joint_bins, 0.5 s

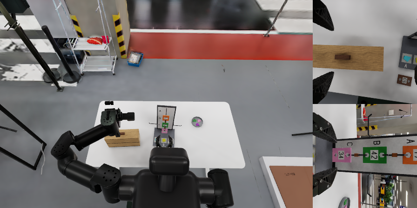R joints -3 -16 58 -97 -15 -4 -60, 433 -5 97, 98 -4 -18, -4 -100 0, 63. L joints -73 69 -76 -125 -9 63 -83, 420 314 203, 7 -1 -100, -99 -12 -7, 95. Camera -123 37 1324, 57 2 -82, 4 -100 0

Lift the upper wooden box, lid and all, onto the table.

124 126 132 128 125 127 125 167 122 125 122 133 125 120 111 255
